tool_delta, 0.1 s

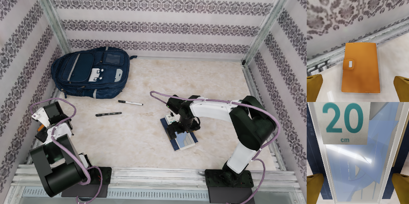R 162 843 389, 1 100 -2, 93 0 37, 92. L -452 801 394, -65 69 32, 46 2 89, 93. Camera 870, 2 83 56, 100 -3 0

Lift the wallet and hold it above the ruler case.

R502499497500500500501 L494510520497505498501
